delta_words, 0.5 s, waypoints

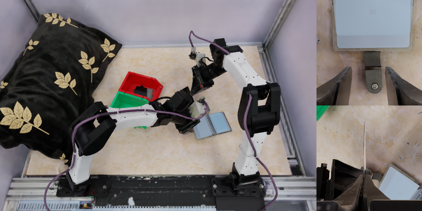R 110 808 522, -67 74 3, 66 58 47, 0. L 98 898 411, 66 73 17, 26 -1 -96, 36. Camera 953, -4 87 49, 100 4 0

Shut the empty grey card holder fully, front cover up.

R left 84 up 33 away 41 tipaway 13 cw 1 tipright 5 close 1 L left 4 down 10 near 3 tipleft 2 close 1
